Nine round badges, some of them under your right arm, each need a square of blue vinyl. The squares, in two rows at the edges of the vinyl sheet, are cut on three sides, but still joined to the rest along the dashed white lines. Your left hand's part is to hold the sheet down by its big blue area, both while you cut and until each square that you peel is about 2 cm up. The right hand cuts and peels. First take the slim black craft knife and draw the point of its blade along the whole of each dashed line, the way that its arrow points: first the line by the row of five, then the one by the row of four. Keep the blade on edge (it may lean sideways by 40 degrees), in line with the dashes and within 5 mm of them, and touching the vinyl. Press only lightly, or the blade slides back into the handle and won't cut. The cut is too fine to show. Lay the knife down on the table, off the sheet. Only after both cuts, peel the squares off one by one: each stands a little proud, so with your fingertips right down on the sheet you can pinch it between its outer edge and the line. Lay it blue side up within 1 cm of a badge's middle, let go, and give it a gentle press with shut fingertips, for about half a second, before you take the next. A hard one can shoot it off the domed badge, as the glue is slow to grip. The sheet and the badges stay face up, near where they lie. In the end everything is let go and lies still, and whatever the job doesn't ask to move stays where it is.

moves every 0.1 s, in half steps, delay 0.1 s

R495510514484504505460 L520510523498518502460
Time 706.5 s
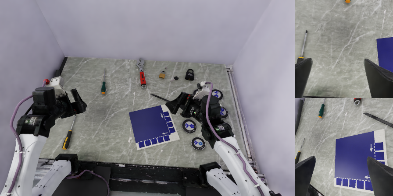C557 R530675355451537579579557522087 L422672347506566575596475514087

R488520527469510512460 L539522543496536504460
R481528543451516517470 L562532564498556506460
R478516554445520524495 L579532577504570506460
R478506558448526526500 L589526576514576505460
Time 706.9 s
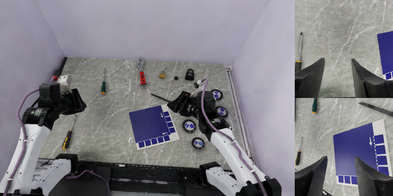C557 R528684359453553571577563504046 L427679354517572567598478499029

R476504560448530528500 L595522572520580503471
R476512558446532526500 L599520566526582500492
R478518558444536526500 L600524563528582498500
R478520560443538524500 L602526555530582496500
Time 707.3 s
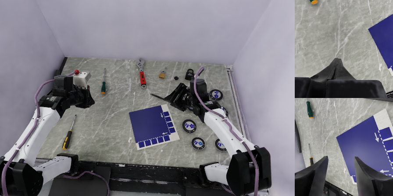C557 R525689368456566560569568475045 L439685363538571559591480465000

R478522558443542524500 L604526549532582496500
R478524560445544522500 L605524539536582494500
R480526557445546520500 L606526533538582491500
R480530557445548520500 L606528525539580487500
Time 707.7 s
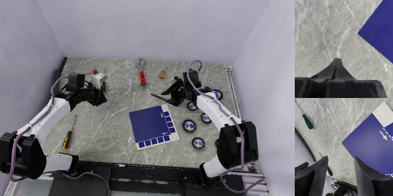C557 R522694376459577550556564448045 L450692369556566550576484437000

R480532557445550518500 L606530519539580485500
R482538555445552516500 L605532509541578483500
R483542551445554514500 L604534501541578481500
R485546549447554512500 L603538489541578477500
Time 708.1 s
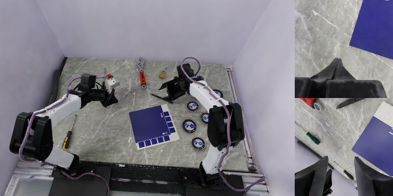C557 R519702386463585537537550422045 L463701372573559535550490414000

R487550545447556510500 L603544483540578475500
R489556543446556508500 L592550474536574474500
R493562541446558506500 L584552466532568474500
R496564530450554501500 L564544466522554476500
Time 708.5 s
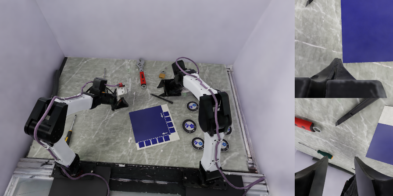C557 R517713395467591523510528404045 L477714370586549514515501401000

R497564520452550499500 L546536469515540479500
R500556506460538497500 L530520474509528483500
R502550500468530496500 L521510479505520486500
R503536492476520498500 L517500479503516488500
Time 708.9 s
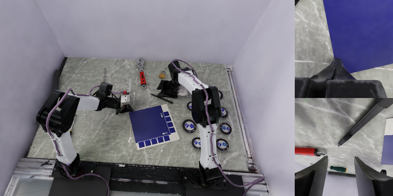C557 R516723398470595512493511401045 L481720368589545505504505400000

R503524492482514497500 L515494481501514490500
R500508494488508499500 L513494479499512492500
R500498498492506499500 L511494479497510492500
R500494498494504498500 L511494479497510492500
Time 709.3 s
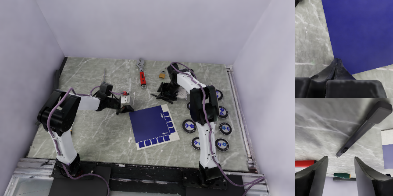C557 R517727398471595508487504401045 L482720368590544505502507400000

R500494498496504498500 L511494479497510492500
R500496496 L509496481497510492500
R500496496 L507498485498506494500
R500496496 L503500492
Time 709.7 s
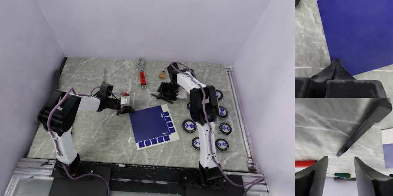C557 R517727398471595508486504401045 L483720366591542501499506400000

R498496498
hold
hold
R502504498
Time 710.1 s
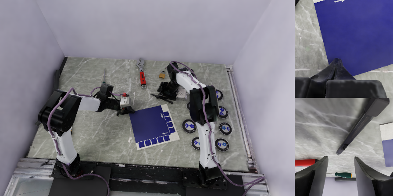C557 R517726398472596507485503401045 L483720365591540500497506400000

R502504500
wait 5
R502510498498498500500 L494516500494498504500
R502518496496498498500 L488530499490498505500
R502526494494498498500 L488538499488498505500
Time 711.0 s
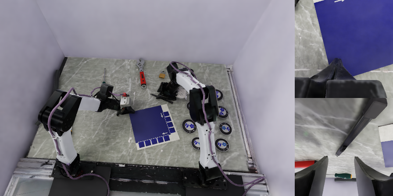C557 R517727397472596506485501401045 L483721365591541499497504400000

R502526494494498498500 L490534497490498505500
R503544488490498499500 L490526497492496507500
R505562482486498497500 L486524497493496509500
R503556484488498497500 L481534491489494515500
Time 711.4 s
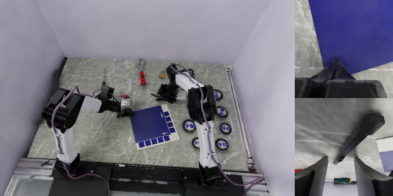C557 R517731396472596503485499401045 L483725364591542498497501400000

R505554482488498495500 L475546488485492517500
R509554479487498493500 L475546488485492517500
R513554479487500493500 L475544488485492517500
R514554477487500493500 L475544488487492517500
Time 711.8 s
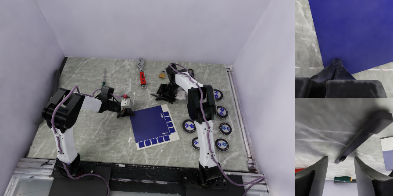C557 R516731397471596503485498401045 L483725364591542498497501400000

R514554477487500493500 L475544488487492517500
R512554477487498493500 L475544488487492517500
R512554475487498493500 L475544488485492517500
R512554475487498491500 L475544488485492517500
R510554475487498491500 L475544488485492517500
R512554475487498491460 L477544488487492517500
R514554477487500493460 L477544490487492517500
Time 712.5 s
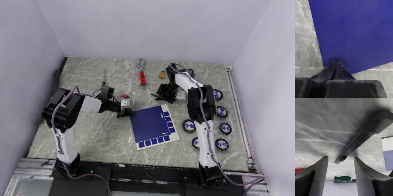C557 R516731397470595503485498401032 L483725364591542498497501400000

R516554475487500491468 L475544490487492517500
R518554475489500489491 L475544488485492517500
R516552475489498489491 L475544488485492517500
R516552475489498489491 L475544488487492517500
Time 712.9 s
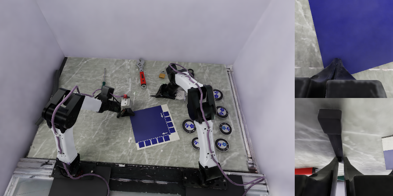C557 R515731397470595502485497401009 L483725364591542498497501400000

R515514487497500492491 L475544490487492517500
R512476497508500493491 L477544490487492517500
R512458501512500495491 L475544488487492517500
R510438505516500497491 L475544488487492517500
R509430507516500497491 L475544488485492517500
R503424508518498501491 L475544488485492517500
R500430506516498503491 L475544488485492517500
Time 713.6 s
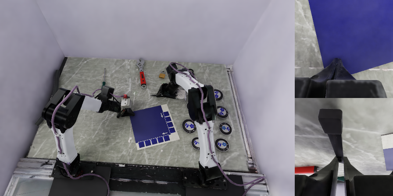C557 R517728398472596505485501401009 L483725364591542498497501400000

R500436504514498503491 L475544488487492517500
R500448500510498503491 L477544490487492517500
R500456498508498501491 L477544490487492517500
R500458498508498501491 L475544488487492517500
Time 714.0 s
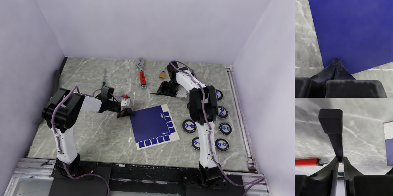C557 R516726399471596507485503401009 L483725364591542498497501400000

R500458498508498501491 L475544488485492517500
R500458498508498501491 L475544488485492517500
R500458498508498501491 L475544488485492517500
R500460498508498501491 L475544488487492517500
R502472498 L477542490487492517500
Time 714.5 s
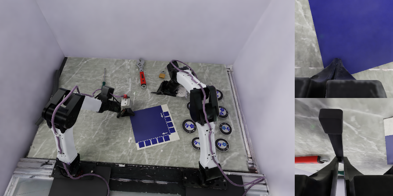C557 R516723399471595509485505401009 L483725364591542498497501400000

R502490498 L477544490487492517500
R502508496 L475544488487492517500
R500516494 L475544488487492517500
R500514496 L475544488485492517500
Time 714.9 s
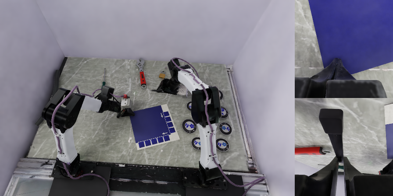C557 R517719399471595511485507401009 L483725364591542498497501400000

R500512498 L475544488485492517500
R500510500 L475544488485492517500
R500510500 L475544488487492517500
R500510500 L475544490487492517500
R500510500 L477544490487492517500
R500510500 L475544488487492517500
R500510500 L475544488487492517500
R500510500 L475544488485492517500
R500510500 L475544488485492517500
R500508500 L475544488485492517500
R500508500 L475544488487492517500
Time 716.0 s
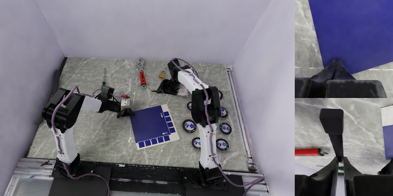C557 R517720398471595510485506401009 L483725364591542498497501400000

R500504502 L477542490487492517500
L477544490487492517500
L475544488487492517500
L475544488487492517500
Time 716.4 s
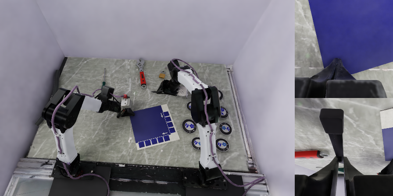C557 R517721398471595510485506401009 L483725364591542498497501400000

L475544488485492517500
R493480488512484495491 L475544488485492517500
R486462475525468488491 L475544488485492517500
R483454455537446479491 L475544490487492517500
R478432447549432477491 L477544490487492517500
R481412453558422474491 L477544490487492517500
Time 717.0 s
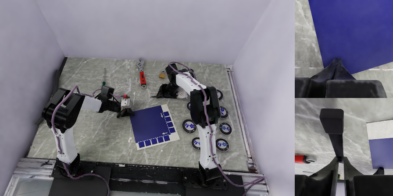C557 R516724391476597508501509400009 L483725364591542498497501400000

R489414457562420472491 L475544488487492517500
R499430456560420468491 L475544488487492517500
R505444454558420464491 L475544488485492517500
R511452455555420460491 L475544488485492517500
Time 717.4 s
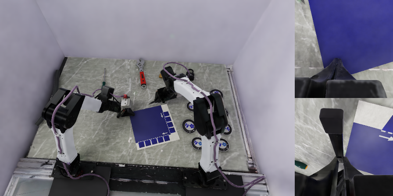C557 R514717380483596521541527413009 L483725364591542498497501400000

R515452459557420460491 L475544488485492517500
R522450462557420458491 L475544488487492517500
R526448464559420458491 L477542490487492517500
R530448470559422454491 L475544490487492517500
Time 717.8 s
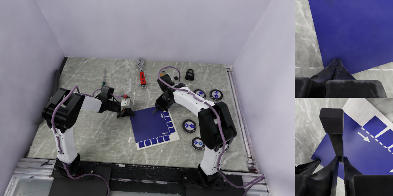C557 R516716369489594533576529442009 L483725364591542498497501400000

R532452472559424454491 L475544488487492517500
R536454475559426450491 L475544488487492517500
R541456477559428448491 L475544488487492517500
R545456481559430446491 L475544488485492517500
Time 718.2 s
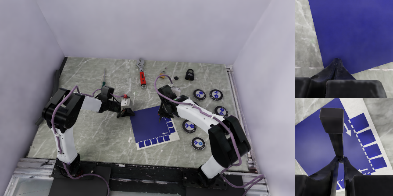C557 R522714357494587549598515487009 L483725364591542498497501400000

R547456483559432446491 L475544488485492517500
R551456487558436444491 L475544488485492517500
R551456489558438442491 L475544490487492517500
R552456493558440440491 L477544490487492517500
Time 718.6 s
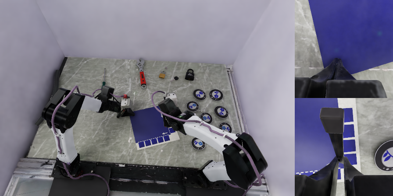C557 R529713350495579562598491519009 L483725364591542498497501400000

R554458492558442438491 L477544490487492517500
R552460497556450440491 L475544488487492517500
R548460501552456444491 L475544488485492517500
R537464508545468453491 L475544488485492517500
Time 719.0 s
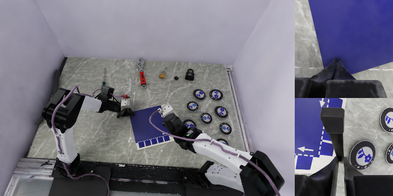C557 R539712344495565576577454545009 L483725364591542497497501400000

R529468510537476461491 L475544488487492517500
R507476516524486476491 L475544490487492517500
R491482515515494489491 L477544490487492517500
R473490516508500497491 L475544488487492517500
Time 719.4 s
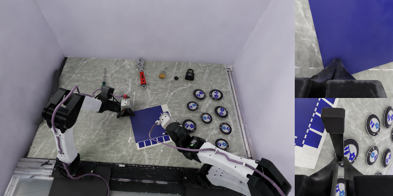C557 R543712343497559580561437549009 L483725364591542497497501400000

R463500513502502500491 L475544488487492517500
R457500513502504502491 L475544488485492517500
R451490517505508508491 L475544488485492517500
R455482519507510512491 L475544488485492517500
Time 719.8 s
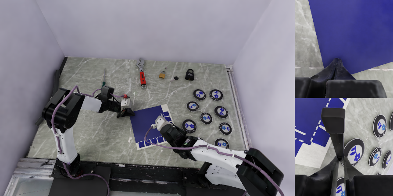C557 R540718342499565576553436555009 L483725364591542497497501400000

R463480519509510513491 L477544488487492517500
R473476518511510513491 L477542490487492517500
R477476518511510513491 L475544490487492517500
R479472519511510513491 L475544488485492517500
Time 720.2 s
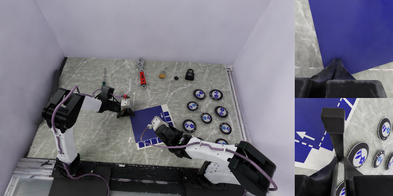C557 R537720341500566575553436556009 L483725364591542497497501400000

R481470519511510513491 L475544488487492517500
R481470519513508513491 L475544488487492517500
R483470519511508513491 L475544490487492517500
R485472517511508511491 L475544488487492517500
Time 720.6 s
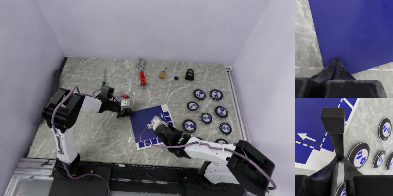C557 R537719342500566575554437555009 L483725364591542497497501400000

R485474517511508511491 L475544488485492517500
R489480513509506507491 L475544488485492517500
R494490506506502506491 L475544488485492517500
R496494504 L475544490487492517500
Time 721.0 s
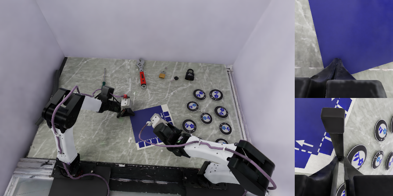C557 R535717344500563578558437551009 L483725364591542497497501400000

R496496502 L477544490487492517500
L477544490487492517500
L475544488487492517500
L475544488487492517500
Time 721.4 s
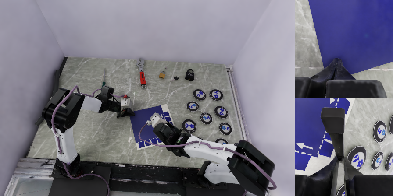C557 R534716344500562578559437550009 L483725364591542497497501400000

L475544488485492517500
R494508494496500498491 L475544488485492517500
R487516493494500496491 L475544488485492517500
R485520491494500496491 L475544490487492517500
R487520493494502494491 L475544490487492517500
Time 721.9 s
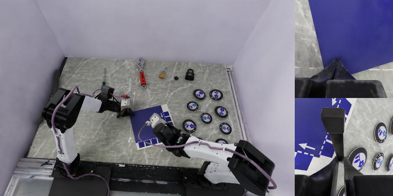C557 R533716344499562578559437551009 L483725364591542497497501400000

R494516496494502496491 L475542490487492517500
R496510498496504496491 L475544488487492517500
R500508500 L477544490487492517500
R502508500496502496491 L477544490487492517500
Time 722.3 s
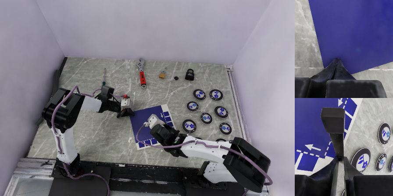C557 R531718343499563578559438552009 L483725364591542497497501400000

R504508498496502496491 L475544488487492517500
R504508498496502496491 L475544488485492517500
R502508498496502496491 L475544488485492517500
R504506498 L475544488485492517500
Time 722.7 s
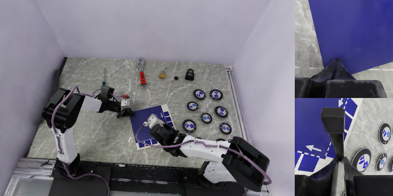C557 R531718343499564577559438552009 L483725364591542497497501400000

R504504498 L475544488487492517500
R504502498 L475544490487492517500
L475544490487492517500
L475544488487492517500
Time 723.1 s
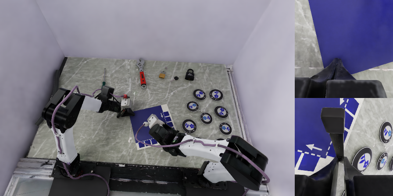C557 R531719343501565576558438552009 L483725364591542497497501400000

L475544488487492517500
L475544488487492517500
R490506499500502498491 L475544488485492517500
R480514495498504498491 L475544488485492517500
R476518494 L475544488485492517500
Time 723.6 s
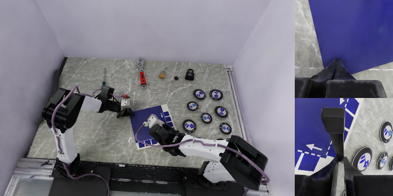C557 R530719343501565576558438552009 L483725364591542497497501400000

R478516493498502496491 L475544488487492517500
R482512493 L477542490487492517500
R482508495 L475544490487492517500
R482508495 L475544488487492517500
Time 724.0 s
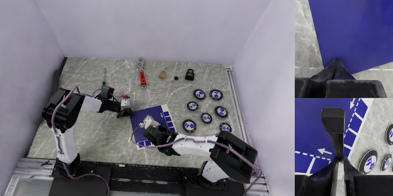C557 R526722342502566575557438553009 L483725364591542497497501400000

R483508493500502498491 L475544488487492517500
R483508493 L475544488487492517500
R482510493 L475544488485492517500
R479510491498502498491 L475544488485492517500
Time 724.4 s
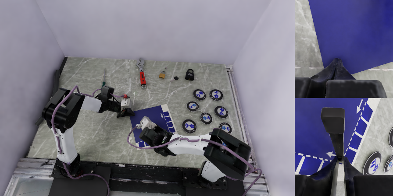C557 R522723341502566575557438554009 L483725364591542497497501400000

R479510489 L475544488485492517500
R471510486 L475544490487492517500
R467510482 L477544490487492517500
R465510480 L477542490487492517500
